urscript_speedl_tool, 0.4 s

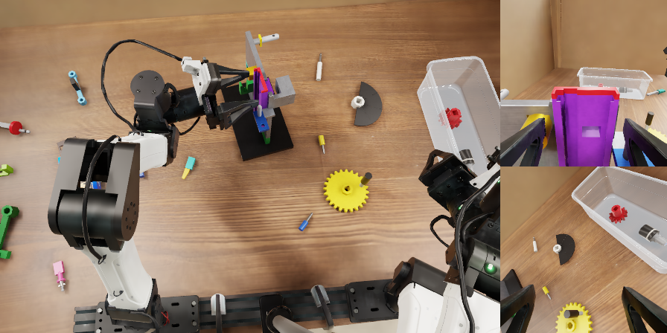R 345 672 264, 13 56 82, 77 46 -43, 73. L -9 677 430, 96 -3 26, 26 -1 -96, 64. Camera 891, -1 93 37, 100 1 0

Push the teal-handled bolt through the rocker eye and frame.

speedl(in_tool([0.056, 0.078, 0.011, -0.43, -0.15, 0.51]), a=5) # right
rq_move(78) # right
speedl(in_tool([0.013, 0.083, -0.103, 0.60, -0.10, -0.07]), a=5) # left
rq_move(83) # left
